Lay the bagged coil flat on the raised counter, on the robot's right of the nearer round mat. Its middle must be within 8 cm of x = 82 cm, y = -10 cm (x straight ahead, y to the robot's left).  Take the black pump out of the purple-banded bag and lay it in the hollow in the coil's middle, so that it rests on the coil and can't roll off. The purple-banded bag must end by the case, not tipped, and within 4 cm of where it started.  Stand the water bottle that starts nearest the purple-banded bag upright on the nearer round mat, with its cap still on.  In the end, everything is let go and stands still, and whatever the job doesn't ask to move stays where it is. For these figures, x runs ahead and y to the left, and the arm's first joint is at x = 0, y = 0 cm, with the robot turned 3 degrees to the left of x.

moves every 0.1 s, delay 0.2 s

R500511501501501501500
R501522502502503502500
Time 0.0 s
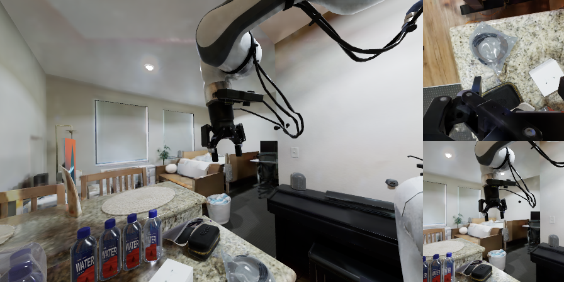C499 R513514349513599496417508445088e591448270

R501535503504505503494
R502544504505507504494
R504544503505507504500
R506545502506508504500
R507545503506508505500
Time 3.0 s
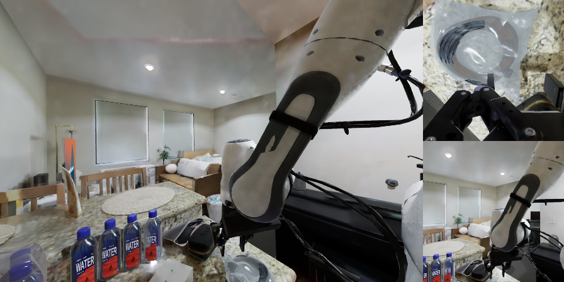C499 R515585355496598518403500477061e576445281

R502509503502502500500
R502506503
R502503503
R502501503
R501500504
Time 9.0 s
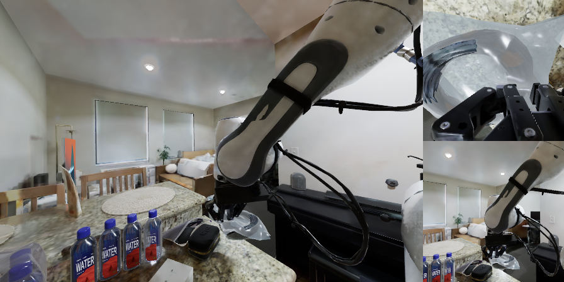C499 R510569361495598520402500479019e582446273

R502502500
R501502500
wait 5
R493500509501498500490
R486500519501497500490
R478499531501495500490
R470499541500494500490
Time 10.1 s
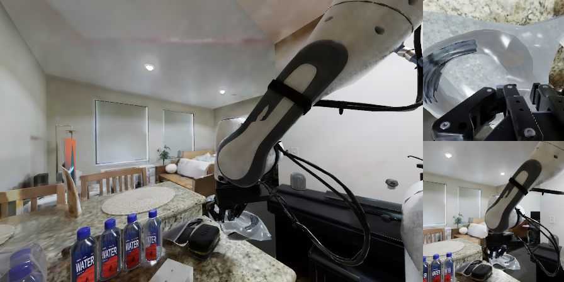C499 R510569361496598520402500478019e581446274

R468501544500494500490
R466503547500494500490
R466504549500493500490
R466504550500493499490
R473504541500494499490
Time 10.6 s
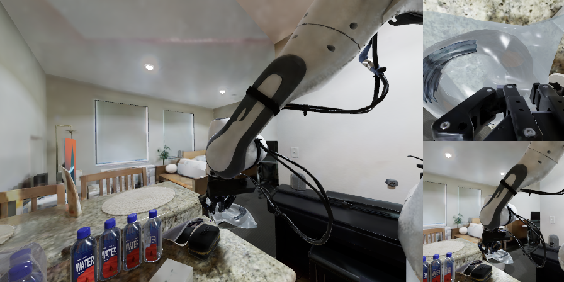C499 R502567372493598521404499472019e575445283

R473505542500494499490
R472504543500494499490
R470503547500494499490
R475503540500495499490
R476504540499495498490
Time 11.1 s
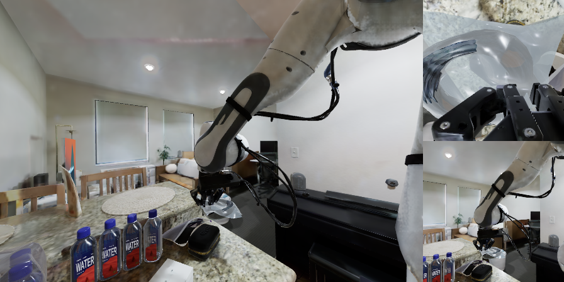C499 R493567385491598520406499465019e567446296

R475504542499494498490
R472503546500494497490
R477504539500495497490
R476505540500495497490
R475506541499494498490
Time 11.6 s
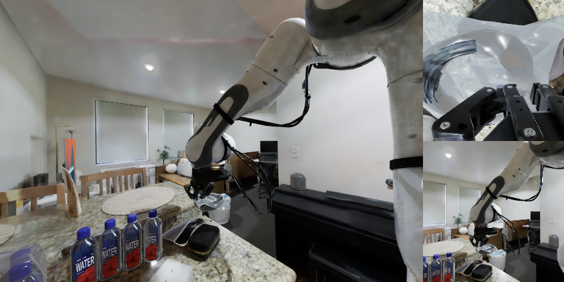C499 R484566397489597520409498459019e561449307

R472504545500493498490
R478505538500495498490
R476506540500495497490
R475506541499494497490
R471505546500494497490
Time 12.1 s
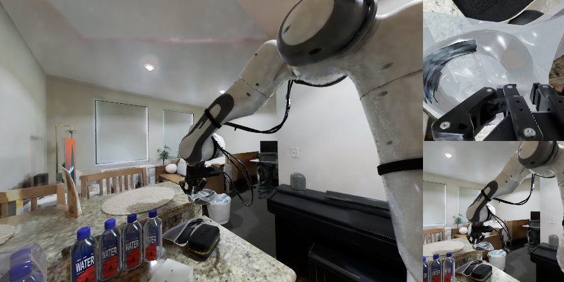C499 R476566410488597519412498453019e556454318

R476505539500495498490
R475507540500495498490
R475507541500494497490
R471506545500494497490
R476507538500495497490
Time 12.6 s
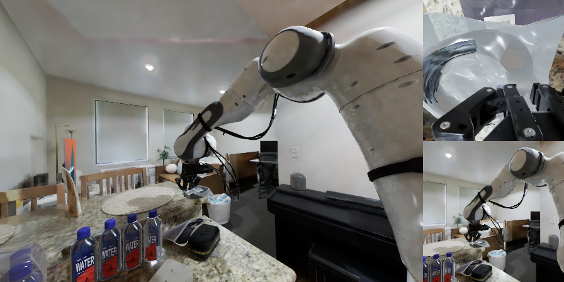C499 R468565422486597518415498447019e551460327

R474510539500495497490
R471513540501494497490
R469515542501494498490
R474514534501496498490
R477521528501497497490
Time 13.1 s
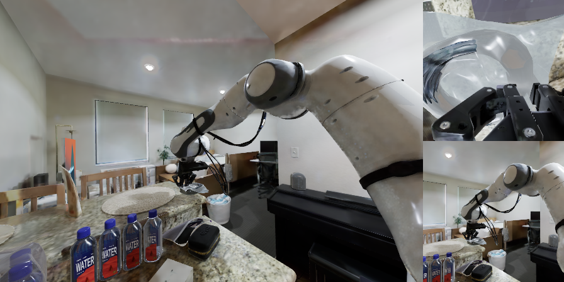C499 R460565434486598517419498441019e545469337

R480525523501497497490
R481526519501498497490
R483525517501498497490
R486523515501498497490
R489520512501498497490
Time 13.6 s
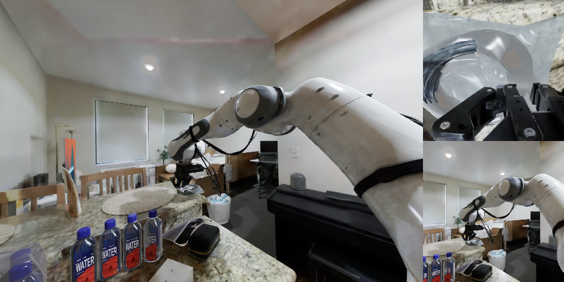C499 R454570443484597516421497439019e541480344

R491518509501499497490
R492517506501499496490
R492517504501499496490
R493517504502499496490
R494515504502499496490
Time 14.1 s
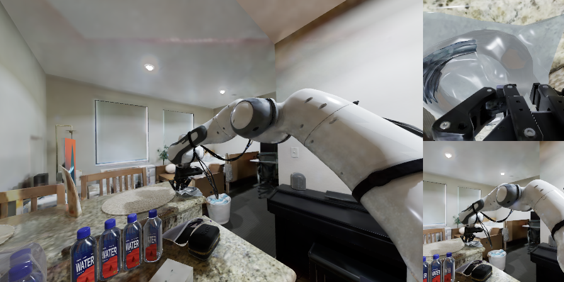C499 R452575446484598515422497438019e539486347

R495513503502500497490
R495511503502500497490
R496510502502500497537
R496509502502500497537
R496509502502500497536
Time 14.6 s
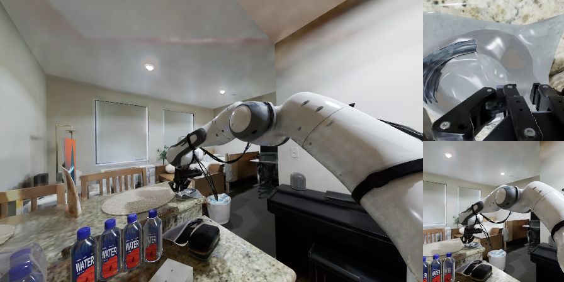C499 R451577446484598515422497438020e538488348

R496510502502500497527
R497511501501500496519
R497511500501500497510
R498509501
R500505501
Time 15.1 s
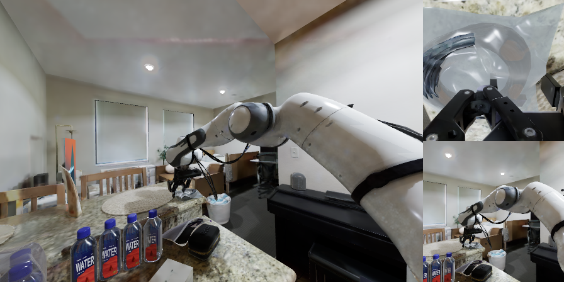C499 R450577446485598516423498437056e537489348

R501501502
R502498501
R502498500
R501498499
R501499498
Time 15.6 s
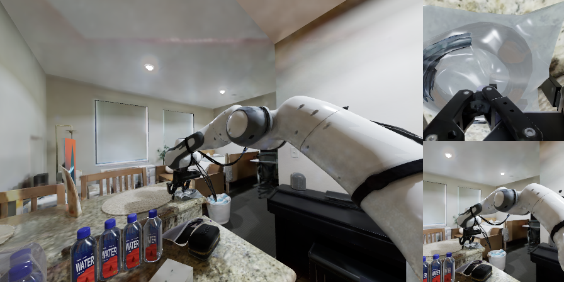C499 R450579447486598517422500437056e536490348

R501500498
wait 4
R501489498
R502479497
R503460494
R504444492
R503438478500498501500
R501437464500496502500
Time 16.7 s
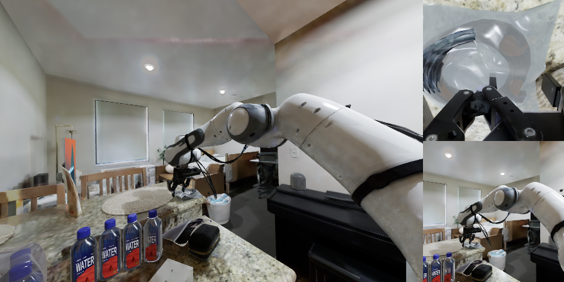C499 R450574447487598517422501438056e537488347

R499456451500495502500
R501475443499494502500
R502489439499494502500
R503498455500496502500
R503500455501496503500
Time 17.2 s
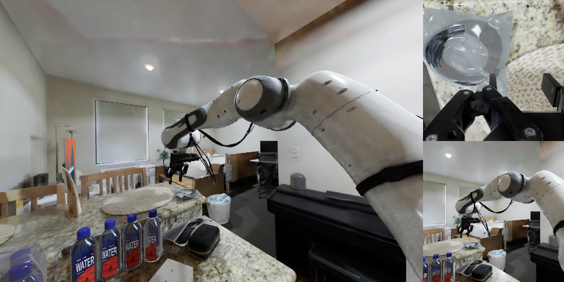C499 R449554436486597518425501434056e540475339

R501499454501495504500
R499497448501495504500
R500496458501496504500
R500495457501496504500
R500495455501495505500
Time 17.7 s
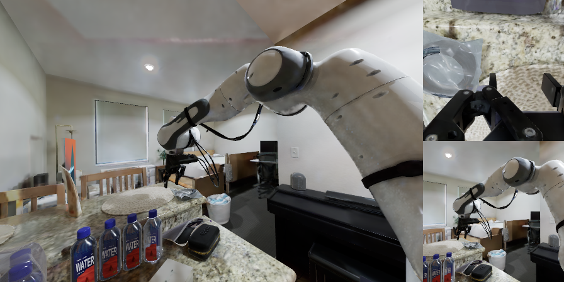C499 R448554421484597518429501429056e544465331

R499495449501495505500
R500495459501496504500
R500494458502495504500
R499494456502495504500
R498495450502494505500
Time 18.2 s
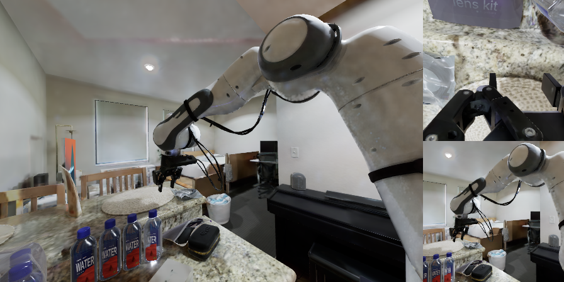C499 R446553407481597518433501425056e548459323

R499495460501496504500
R500495459501496504500
R499494458502495505500
R498494454502495505500
R499495462501496504500
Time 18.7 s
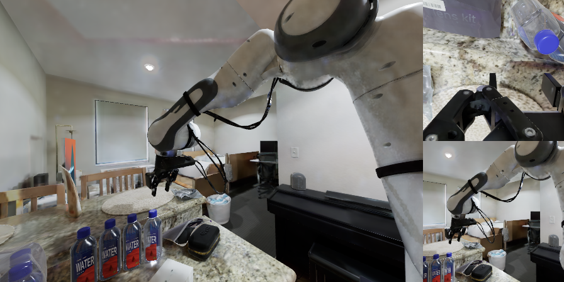C499 R445552393478596518438501422056e551454315

R500494465501496504500
R500494470501497504500
R499495472502497504500
R499495474501497504500
R499496477501498504500
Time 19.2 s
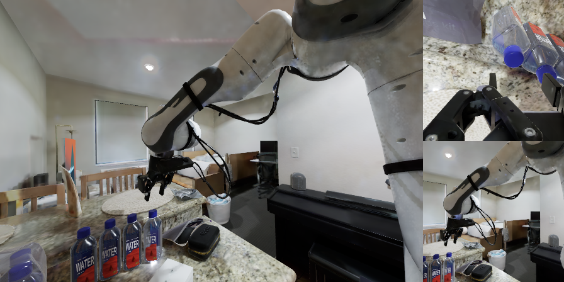C499 R444551380476595518442501418056e554451308

R499496484501498504500
R499496487501499504500
R499496488501499504500
R498496487500499504500
R498496485500499503500
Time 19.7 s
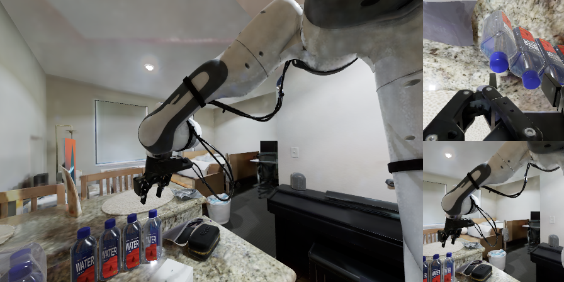C499 R443551374475595519444501417056e555450305

R497496485500498503500
R498496488501499503500
R498496491500499503500
R499496494500500503500
R498497495500500504500
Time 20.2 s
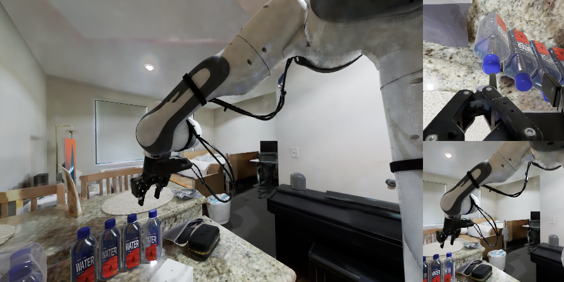C499 R443551371474595518445501416056e556449303

R498497495500500503500
R499497495500500503500
R499497496
R500498498
hold
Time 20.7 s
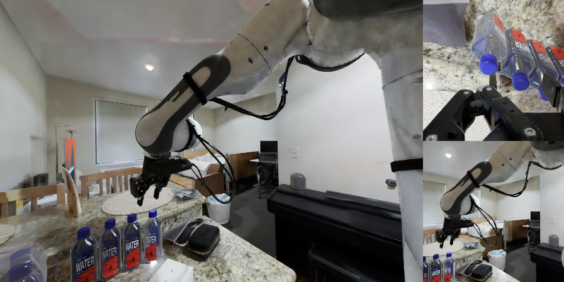C499 R443550370473594518445500417056e556449303

hold
hold
hold
hold
hold
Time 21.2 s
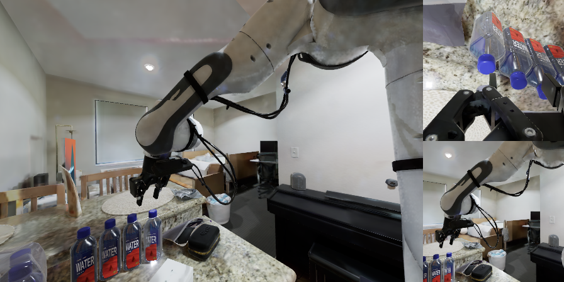C499 R443550369472594519445500417056e557448302

hold
hold
hold
hold
R500505505502501503500
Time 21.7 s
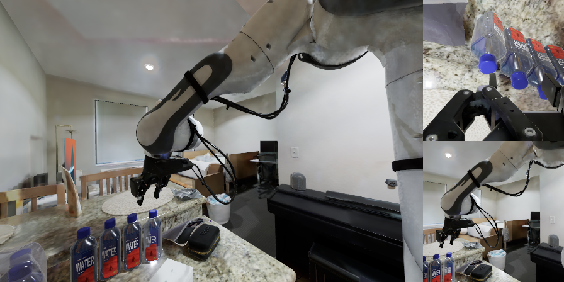C499 R443550369472594519445500416056e557448302

R502511511503502505500
R505521519506503508500
R507529525507504510500
R504536526507504509500
R500540525506505508500
R493538519503504505500
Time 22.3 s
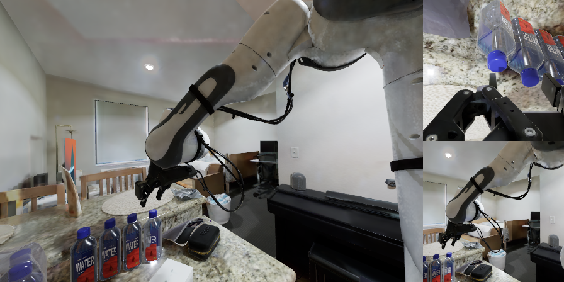C499 R444554375463590525444500417056e556449304

R487536513501503503500
R485528508
R483521506
R485512505
R487507504
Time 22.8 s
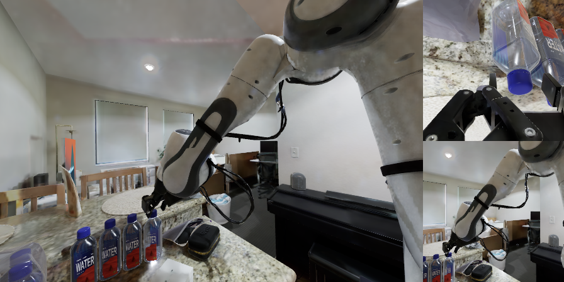C499 R444567381459586529442500419056e552453312

R490504504
R491503503
R492503503
R493503503
R494503502500501500460
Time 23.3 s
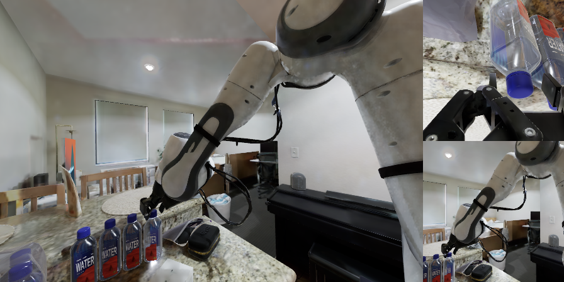C499 R442568381459586529441500419056e550454314

R496503501500501499460
R498502501500500499460
R499500501500500499460
R501500500500500499466
R502500499500500499469
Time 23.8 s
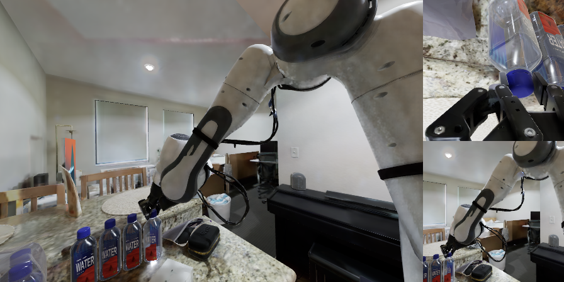C499 R440569382459586530441500419033e549455315

R502500499500500499469
R502500499500500499469
hold
hold
hold
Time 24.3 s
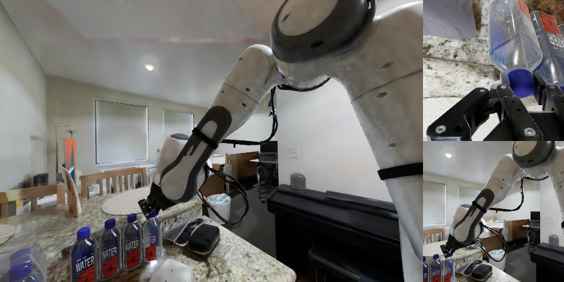C499 R440569382459586530441500419031e548455315

hold
R502491499
R502482499
R502467499
R501451500
R499432501
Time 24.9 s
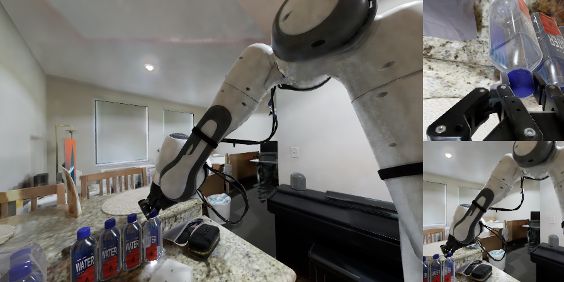C499 R441569382461587530440501420031e549454314

R499420502502499503490
R500418502502498503490
R501421501502498502490
R501432501502498502490
R500442501502498502490
